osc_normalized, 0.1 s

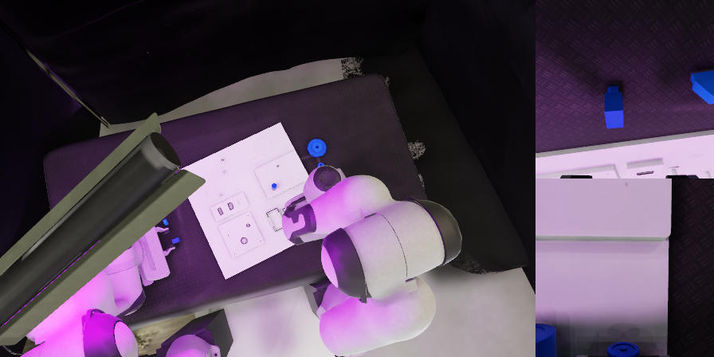R 335 -265 33, -1 0 -100, 14 -99 0, 13. L 353 198 78, 8 -73 -68, 100 3 9, 37. Camera 194 -61 1257, 20 -7 -98, -32 -95 0

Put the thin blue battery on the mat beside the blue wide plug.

[0.004, 0.002, 0.050, 0.011, -0.001, 0.003, 1.00, 0.010, -0.019, 0.020, -0.011, -0.042, -0.021, 0.07]
